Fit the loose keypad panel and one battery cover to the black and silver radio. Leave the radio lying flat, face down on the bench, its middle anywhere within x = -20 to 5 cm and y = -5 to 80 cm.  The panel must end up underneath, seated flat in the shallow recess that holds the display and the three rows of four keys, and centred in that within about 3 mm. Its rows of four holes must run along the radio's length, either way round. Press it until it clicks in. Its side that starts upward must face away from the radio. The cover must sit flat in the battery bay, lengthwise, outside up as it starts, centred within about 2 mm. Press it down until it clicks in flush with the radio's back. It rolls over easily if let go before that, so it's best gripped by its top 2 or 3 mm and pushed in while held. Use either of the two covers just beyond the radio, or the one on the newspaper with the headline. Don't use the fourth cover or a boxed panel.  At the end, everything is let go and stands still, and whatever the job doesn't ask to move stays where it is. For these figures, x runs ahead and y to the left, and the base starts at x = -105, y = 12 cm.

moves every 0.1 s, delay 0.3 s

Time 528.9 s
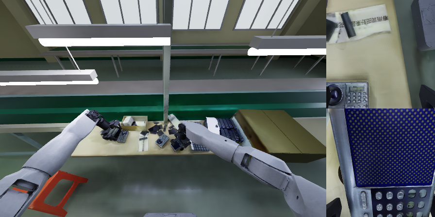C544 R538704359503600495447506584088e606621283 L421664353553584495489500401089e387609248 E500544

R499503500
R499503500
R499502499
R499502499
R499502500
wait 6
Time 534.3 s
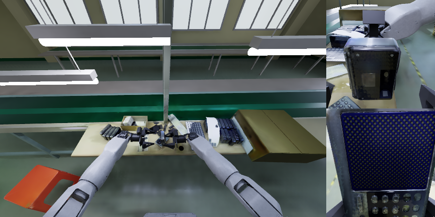C544 R498680351400506496496500600070e591643258 L489667350600500502502500400089e419637246 E500544

R499499502 L504502500
R501500502 L503502500
R500498502 L504502500
R500497502 L504502499
R500498502 L503503499
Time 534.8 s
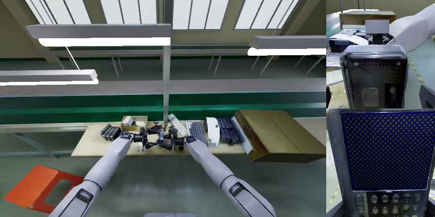C544 R497681350400500498498502600070e587644256 L491667350600499502502500400089e421638246 E500544

L502503499
hold
hold
hold
hold
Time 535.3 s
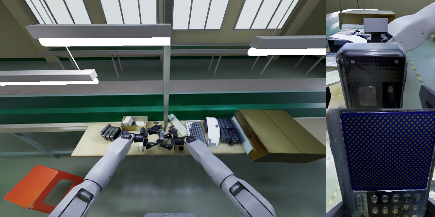C544 R497680351400500498498501600070e587644256 L492667350600500502502500400089e421638246 E500544

L501502500
L500502500
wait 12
L504501502
L507501505
L514501506
L519501506
L520502502
L516502501
L508503500
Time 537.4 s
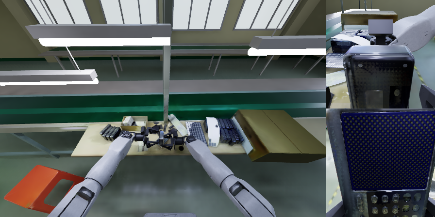C544 R497680351400499498498501600070e587644256 L494667353600500503503501400089e422638248 E500544

L503503500
L501503500
L501503500
L500503500
L500502500
